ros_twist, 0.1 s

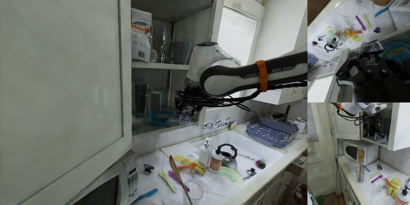R 587 -73 600, 29 -31 -91, 74 67 0, 60. Camera 298 494 825, 65 -71 -27, -73 -68 5

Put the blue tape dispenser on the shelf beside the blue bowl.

twist: {linear: {x: 0.016, y: -0.012, z: -0.016}, angular: {x: 0.00, y: 0.00, z: 0.00}}
gripper: {position: 0.020}
